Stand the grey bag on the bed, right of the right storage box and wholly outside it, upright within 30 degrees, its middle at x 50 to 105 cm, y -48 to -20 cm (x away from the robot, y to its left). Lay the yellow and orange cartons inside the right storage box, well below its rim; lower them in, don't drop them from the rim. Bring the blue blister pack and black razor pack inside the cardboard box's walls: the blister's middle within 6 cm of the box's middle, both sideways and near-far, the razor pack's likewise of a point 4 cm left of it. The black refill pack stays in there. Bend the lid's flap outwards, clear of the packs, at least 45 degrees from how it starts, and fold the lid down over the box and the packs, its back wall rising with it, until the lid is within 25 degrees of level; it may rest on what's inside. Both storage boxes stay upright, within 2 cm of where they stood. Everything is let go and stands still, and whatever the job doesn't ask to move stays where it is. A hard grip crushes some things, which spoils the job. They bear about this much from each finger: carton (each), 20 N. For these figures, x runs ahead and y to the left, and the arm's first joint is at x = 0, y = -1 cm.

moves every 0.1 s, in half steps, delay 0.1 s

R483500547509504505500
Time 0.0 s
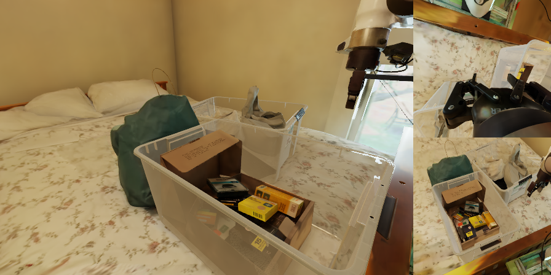C525 R611547399489598481442479422088e700460328

R465498594517508511500
R452498636526510516500
R449498660528510517500
R447498672530510517500
R446498676531510516500
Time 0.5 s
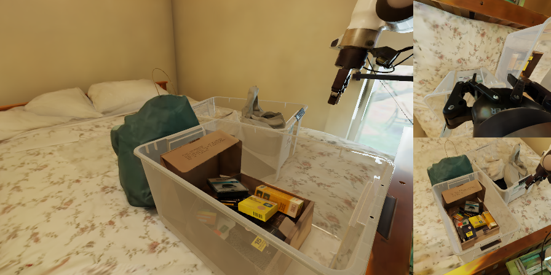C525 R603547418478597496439483423088e695458333

R446496676531510516500
R444496675531510516500
R444496675531510516500
R442496675530510517500
R440496674528510517500
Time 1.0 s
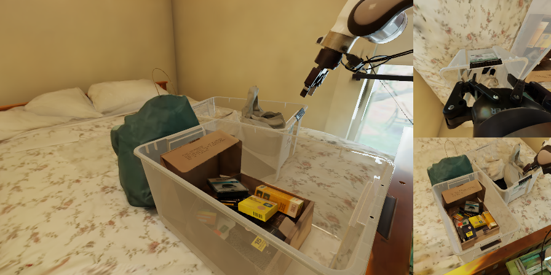C525 R593546448468593518434491425088e683454345

R438496673527510519500
R439496665527510519500
R441496655526508516500
R442496647526508516500
R441494642526508516500
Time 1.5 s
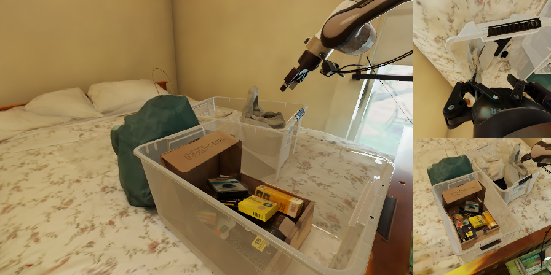C525 R584546475460585535429496429088e670455359

R442494641526508516500
R444494639525508513500
R451494627523506513500
R457494612522506510500
R465494589516504508500
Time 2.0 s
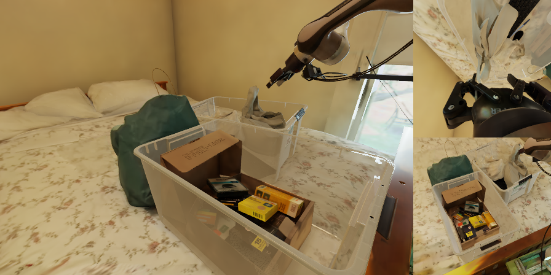C525 R577545494455576547426498433088e659458370

R472494571515502506500
R481492551511502504500
R489490534508500503500
R492490523
R494490517
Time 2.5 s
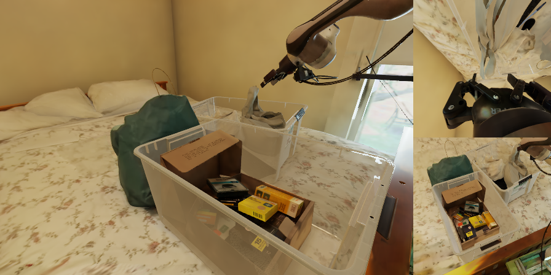C525 R573546503454572552425500434088e653462376

R494490515
R497492514
R498494512
R499498508
R498500506
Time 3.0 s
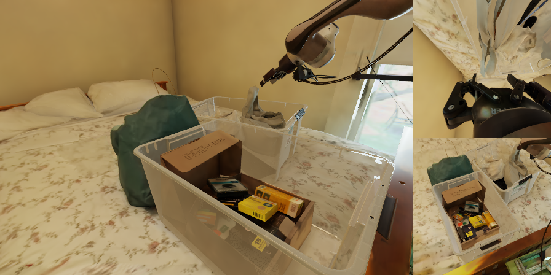C525 R573545504453571552425500433088e652462376

hold
hold
hold
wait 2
R479532522
R457564546
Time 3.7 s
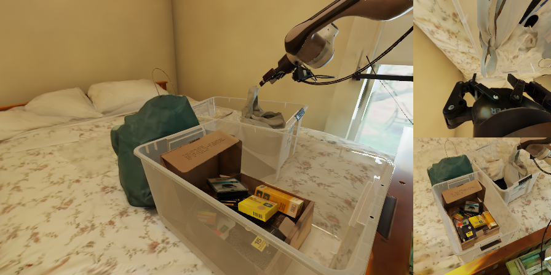C525 R572545505453571553425500433088e650464379

R443588567
R437600579
R442592577
R447574570
R458548555
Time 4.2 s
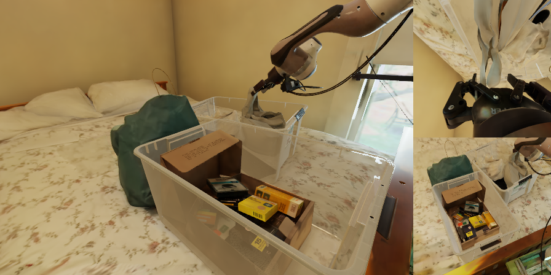C525 R563562514454572552425500434088e642472388

R467528543
R477510528
R486500516
R490494509502500501460
R494494504502500501460
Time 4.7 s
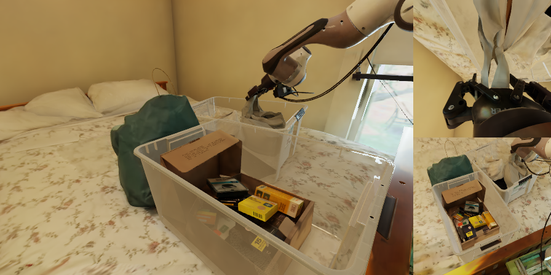C525 R560566519454571552425500434086e638479394

R495494502502500501460
R497496501500500500460
R498498499500500500460
R498500499500500500460
R498500499500500500460
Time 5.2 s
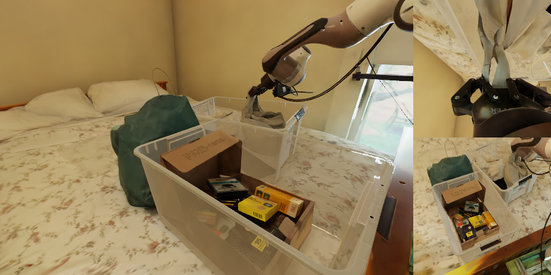C525 R559565520453571553425500434037e638479394

R498500499500500500464
R498500499500500500474
R498500499500500500483
R498500499500500500488
R498500499500500500488
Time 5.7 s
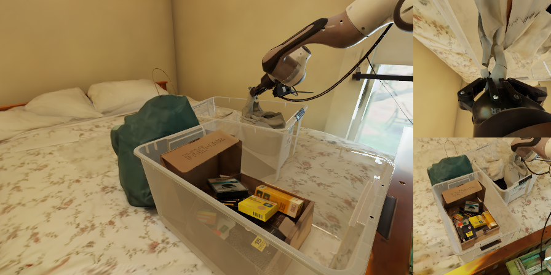C525 R559565520453571553425500434013e638479394

R500500500500500500488
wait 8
R501474496
R504446495
R507416492
R511392487
R514360486
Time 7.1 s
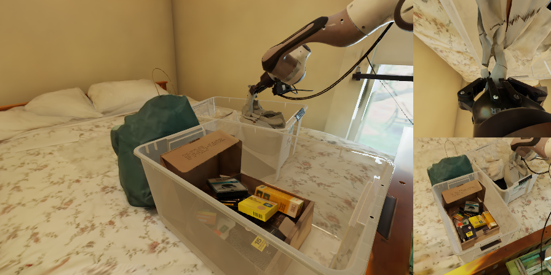C525 R558560520454571554425501434013e638477392

R521338484501500503490
R523324483
R523362483
R524362481499500504490
R525362484499500504490
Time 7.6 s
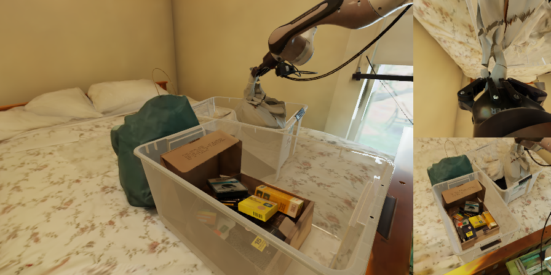C525 R559539520452569555425501434013e642471386

R527348484501500503490
R527334484
R528326483501500503490
R528324483
R530328483501502503490
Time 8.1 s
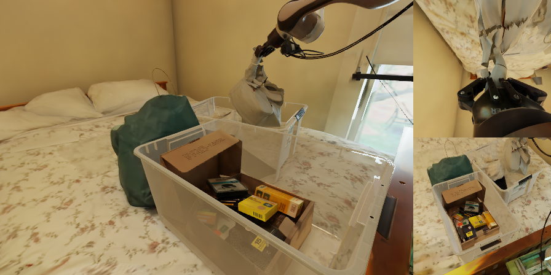C525 R561511518450567556426501433013e647465380

R531330486
R531334486501502503490
R530334488
R530334488501502503490
R527378491
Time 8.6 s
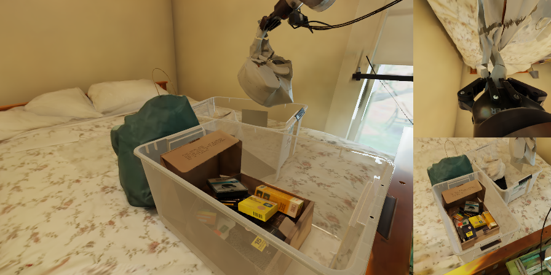C525 R563483517448564556426500432013e651463377

R523424496
R520464497
R519484501498504495490
R519488501498504495490
R519484501499504497490
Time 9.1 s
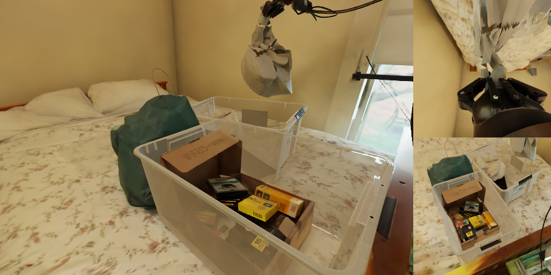C525 R563476516447564556427499432013e652462377

R516484502
R513486500
R509492499
R505496498
R503498497
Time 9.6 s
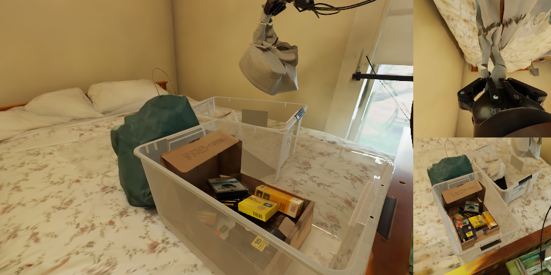C525 R565474516449564557425500434013e652462377

R501500496
R500500496
R500500496
R500500496
R500500496
